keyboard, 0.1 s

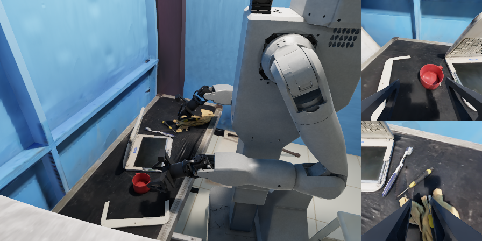R -7 756 1143, -67 74 3, 4 0 100, 37. L -112 714 653, -91 40 11, 12 0 99, 89. Camera 824, 0 56 83, 100 0 0

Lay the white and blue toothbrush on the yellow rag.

R> a11 f1 s10 e2
